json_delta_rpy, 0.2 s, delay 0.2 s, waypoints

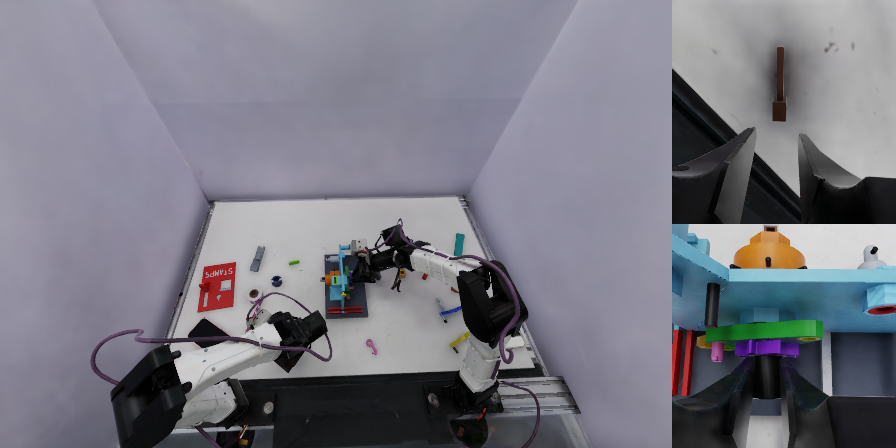R 343 -34 86, -3 87 -49, 100 1 -5, 20. L 120 163 49, 19 25 -95, 80 -60 0, 34. Camera -55 41 878, 62 -2 -79, -4 -100 0

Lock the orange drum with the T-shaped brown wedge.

{"right": {"position": {"x": 0.1, "y": -0.5, "z": 0.4}, "rotation": {"roll": -0.1, "pitch": 0.0, "yaw": 0.1}, "grip": 0.08}, "left": {"position": {"x": 5.2, "y": 2.2, "z": -18.0}, "rotation": {"roll": -0.8, "pitch": -0.5, "yaw": 0.4}, "grip": 0.35}}
